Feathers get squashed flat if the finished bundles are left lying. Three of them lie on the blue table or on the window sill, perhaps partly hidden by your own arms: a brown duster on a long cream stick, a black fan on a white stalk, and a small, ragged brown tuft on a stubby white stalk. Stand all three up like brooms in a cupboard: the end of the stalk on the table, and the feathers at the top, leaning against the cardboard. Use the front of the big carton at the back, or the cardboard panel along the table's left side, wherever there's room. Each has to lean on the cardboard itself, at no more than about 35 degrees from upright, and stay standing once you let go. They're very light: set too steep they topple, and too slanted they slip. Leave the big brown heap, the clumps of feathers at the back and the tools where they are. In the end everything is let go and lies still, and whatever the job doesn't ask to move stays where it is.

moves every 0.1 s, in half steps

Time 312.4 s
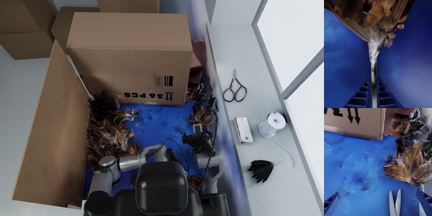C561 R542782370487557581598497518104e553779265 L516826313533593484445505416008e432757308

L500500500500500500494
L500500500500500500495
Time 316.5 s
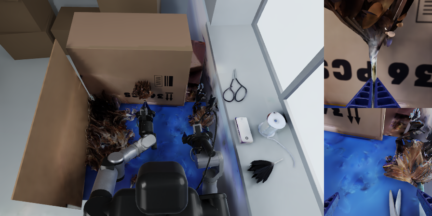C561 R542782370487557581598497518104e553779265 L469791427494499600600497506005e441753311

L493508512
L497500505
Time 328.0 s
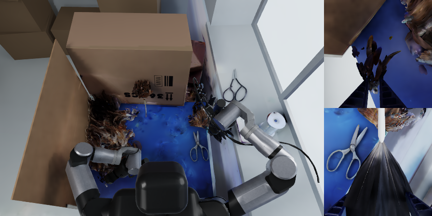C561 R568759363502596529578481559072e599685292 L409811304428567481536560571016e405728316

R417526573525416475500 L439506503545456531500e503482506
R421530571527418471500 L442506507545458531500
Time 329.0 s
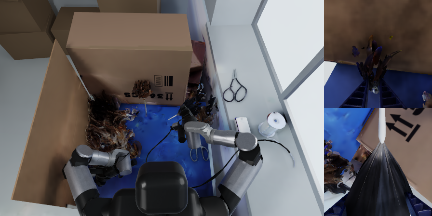C561 R531775403497560580439435546071e581703315 L385818306417549475475506597016e402731313

R450560564536452433500e445590539 L483522498
R452562563535458430500e441600529 L488516498
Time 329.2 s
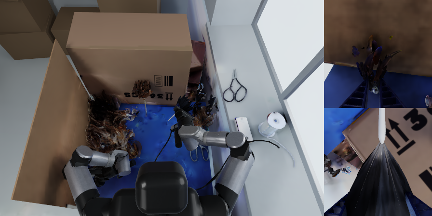C561 R525780410495549587418448525071e575712319 L383819306417549475475506597016e401732313

R454560564536466433500 L494510499e491514488
R455556567538468430500 L498504499e490512490
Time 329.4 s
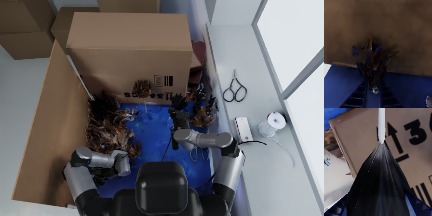C561 R519785416494537593406468507071e567721322 L382820306416549476475506597016e401733312

R467556562532476437500
R476556557527484446500e425600487
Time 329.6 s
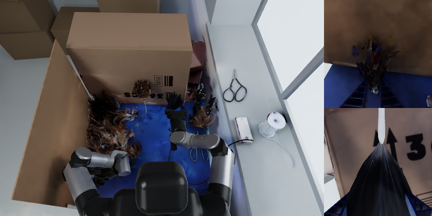C561 R515790423493528596401489496071e558730323 L383820305417549475475506597016e400734312

R492548548515494467500e446592478
R508552536504502488500
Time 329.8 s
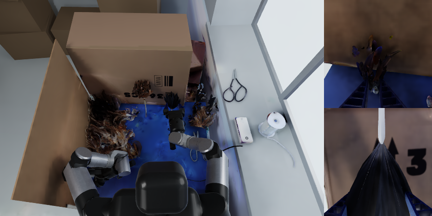C561 R514795427493524597400498494071e552739320 L382820305417549475475506597016e400734312

R511532531
R507528520
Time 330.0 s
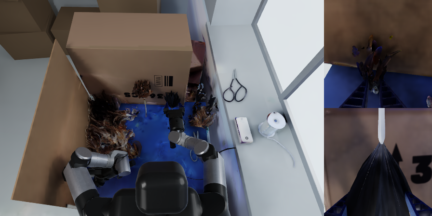C561 R514798430494524597400498494071e549742319 L382820305417549475475506597016e400734312

R507516508
R504510500e502514492
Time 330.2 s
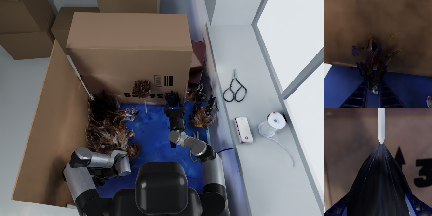C561 R514799431494523597400499494071e547744319 L382820306416549475475506597016e400734312

R501506498e506510494
R505508498
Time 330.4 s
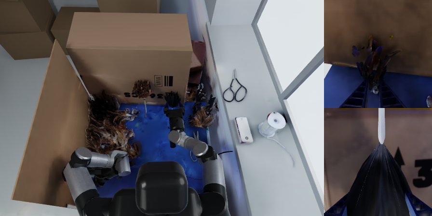C561 R515799431494523597400499494071e547744318 L382820306416549475475506597016e400734312

R504506497
R502506496
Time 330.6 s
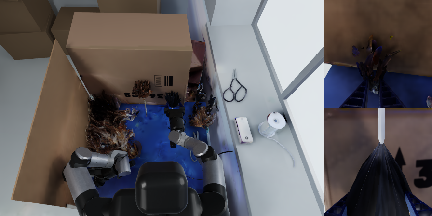C561 R515799431494523597400499495071e547745318 L382820306416549475475506597016e400734312

R501504498
R501504498
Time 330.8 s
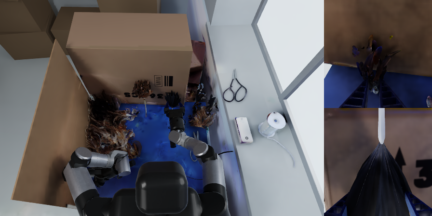C561 R515799431495523597400499495070e547745318 L382820306416549475475506597016e400734312

R501504498
R501504498
hold
R498502499499500502504
hold
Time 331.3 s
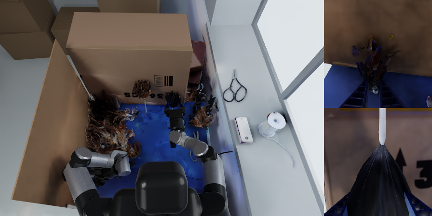C561 R515799431495524597400499495070e547745318 L382820306416549475475506597015e400734312

R498502499500500500534 L500500500500500500535
R498502499500500500534 L500500500500500500535
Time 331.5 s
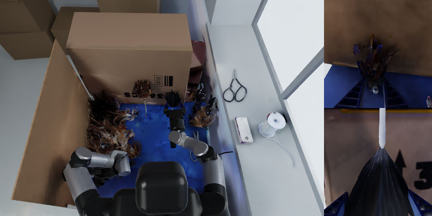C561 R515800431494524597400499495089e547745318 L382820306416549475475506597035e400734312

R499496502500500500524 L500500500500500500524
R501494503500500500506 L500500500500500500506
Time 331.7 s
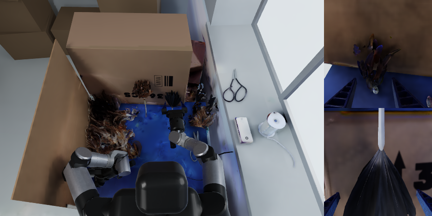C561 R515800430494525597400499495103e547745318 L382820306416549475475506597049e400734312

R501494503
R499496502
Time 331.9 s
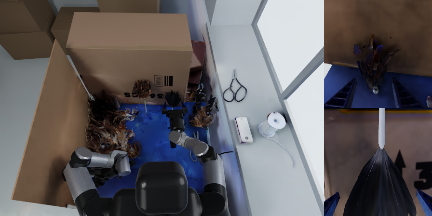C561 R515800431494524597400499495103e548745318 L382820306416549475475506597049e400734312

hold
R500494484 L513492505500500500510
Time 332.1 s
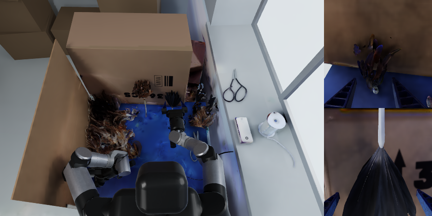C561 R515800431494524597400499494103e548745318 L382820306416549475475506597049e400734312

R502490467 L527484508500500500510
R501486439 L555470516503500499528
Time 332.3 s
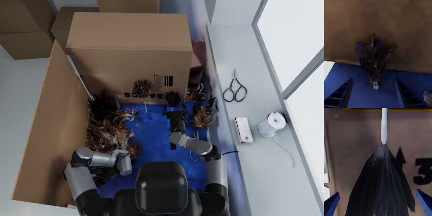C561 R516799428495524597400500495103e552743318 L385819306416549475475507597058e402734312

R498482419 L571460520501500498523
R495486420 L572462523501502498529
